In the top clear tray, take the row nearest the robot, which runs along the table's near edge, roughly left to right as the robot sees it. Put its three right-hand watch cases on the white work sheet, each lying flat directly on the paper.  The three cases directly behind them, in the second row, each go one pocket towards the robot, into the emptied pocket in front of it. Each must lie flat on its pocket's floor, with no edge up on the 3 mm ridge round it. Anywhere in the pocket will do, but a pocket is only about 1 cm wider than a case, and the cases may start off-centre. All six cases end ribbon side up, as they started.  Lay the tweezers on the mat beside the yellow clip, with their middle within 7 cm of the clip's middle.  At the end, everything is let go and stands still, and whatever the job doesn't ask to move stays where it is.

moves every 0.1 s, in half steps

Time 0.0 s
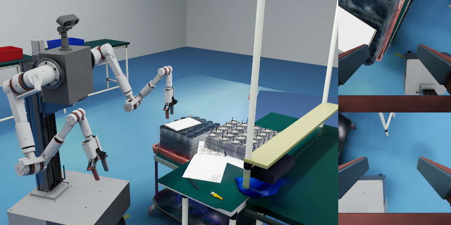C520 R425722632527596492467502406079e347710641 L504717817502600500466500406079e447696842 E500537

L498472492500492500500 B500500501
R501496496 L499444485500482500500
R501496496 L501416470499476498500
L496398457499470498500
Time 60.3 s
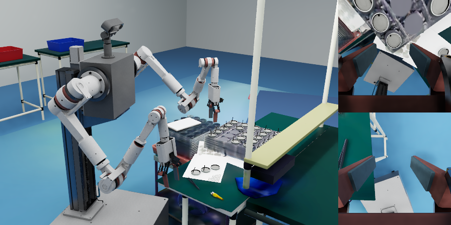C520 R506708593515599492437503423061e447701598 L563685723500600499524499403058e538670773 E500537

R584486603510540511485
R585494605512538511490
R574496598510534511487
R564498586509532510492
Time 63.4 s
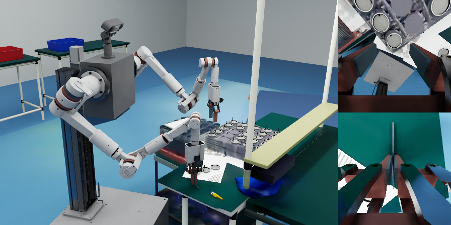C520 R531724624500600500409499458004e461693619 L563685723500600499524499403058e538670773 E500537

R501454497
R504452499
R502458499
R502476499
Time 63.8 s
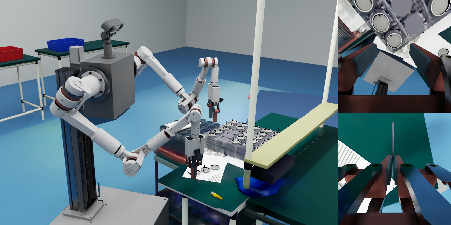C520 R531716623499600499409499459004e465690618 L563685723500600499524499403058e538670773 E500537

R502494499e503498489
Re500500487
hold
hold
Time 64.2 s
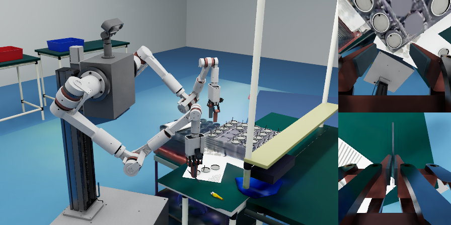C520 R531715623500600500409500458004e466689615 L563685723500600499524499403058e538670773 E500537

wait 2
R512498471500486500496
R524496439500474500496
R535494409499466498496
R541494388500456500496
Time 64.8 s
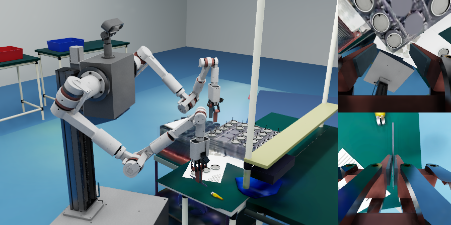C520 R536714612500600500419500441004e468687607 L563685723500600499524499403058e538670773 E500537

R536500398500462500496
R530504417500470500496
R517524444500482500496
R512542467
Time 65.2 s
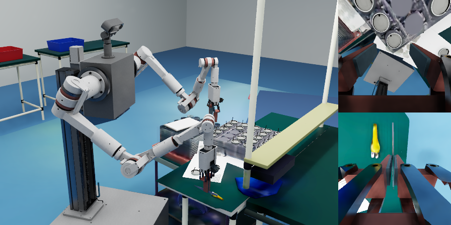C520 R543717594501600500435501424004e469682594 L563685723500600499524499403058e538670773 E500537

R503540484
R499528496
R498522501
R498518501
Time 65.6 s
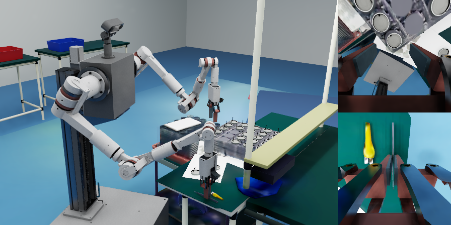C520 R544723593500600500435501424004e467684593 L563685723500600499524499403058e538670773 E500537

R500508500
hold
hold
hold
R500500500500498500521
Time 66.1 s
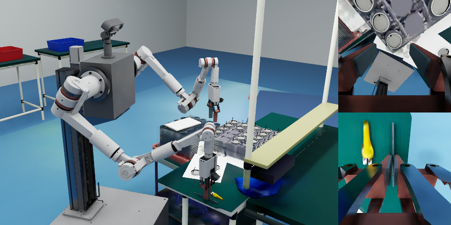C520 R543724593500600500435500424006e467684593 L563685723500600499524499403058e538670773 E500537

R500500500500498500521
R500500500500500500516
hold
hold
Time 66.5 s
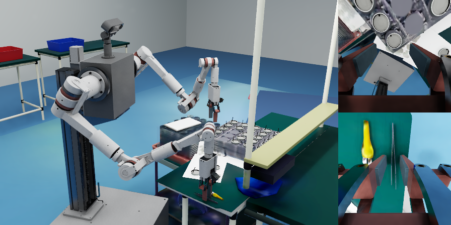C520 R543724593500600500435500424024e467684593 L563685723500600499524499403058e538670773 E500537

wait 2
R500474500500500500507
R500450500500500500507
R494428500500500500515
R483414499500500500512
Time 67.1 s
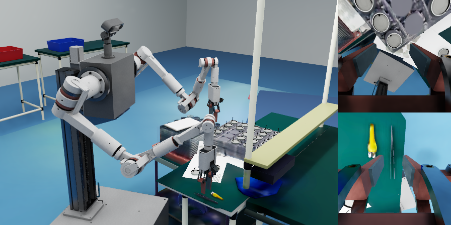C520 R542715593499600500436500423034e470681592 L563685723500600499524499403058e538670773 E500537

R468426500499500498516
R458440501499500498510
R465456501500500500510
R473468500500500500506
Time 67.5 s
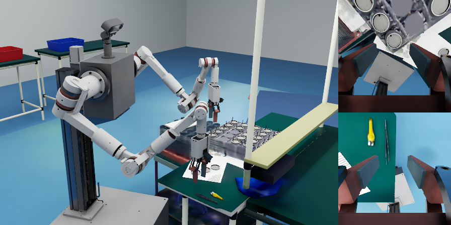C520 R534701593499600500436500423052e471679591 L563685723500600499524499403058e538670773 E500537

R485484501e501504508
R497496499e499504511
hold
hold
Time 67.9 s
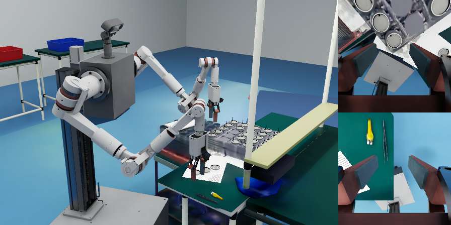C520 R533699592500600500435500424054e471679591 L563685723500600499524499403058e538670773 E500537

hold
hold
hold
hold
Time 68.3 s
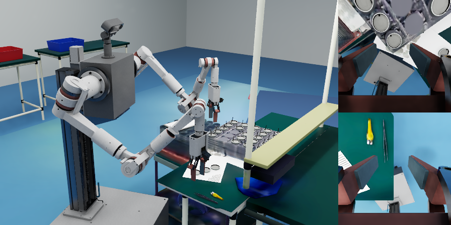C520 R533699593500600500435500424054e471679591 L563685723500600499524499403058e538670773 E500537

hold
hold
hold
hold
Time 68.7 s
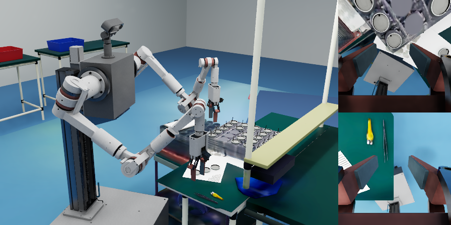C520 R533699593500600500435500424054e471679591 L563685723500600499524499403058e538670773 E500537

hold
hold
hold
hold
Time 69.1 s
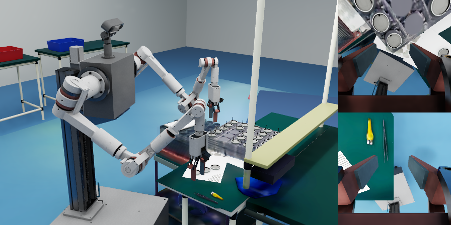C520 R533699593500600500435500424054e471679591 L563685723500600499524499403058e538670773 E500537

done
